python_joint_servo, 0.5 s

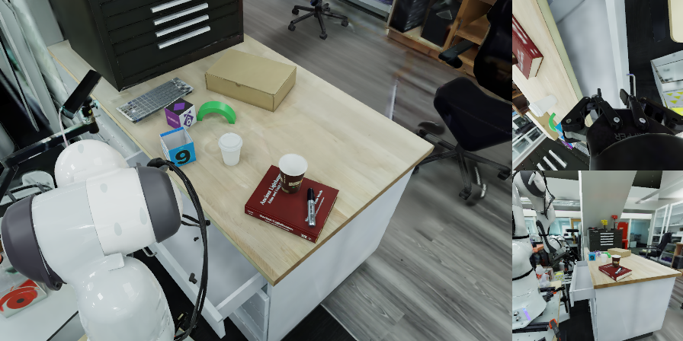R joints 8 3 53 -149 -68 147 55, 269 374 33, 51 -4 -86, -78 39 -48, 48. Camera -40 -262 1017, 52 41 -75, 62 -78 0
arm.servo_j([0.146, 0.052, 0.920, -2.603, -1.188, 2.572, 0.958])
arm.gripper.move(0.048)

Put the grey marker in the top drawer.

arm.servo_j([0.052, -0.013, 0.836, -2.591, -0.952, 2.640, 0.724])
arm.gripper.move(0.049)
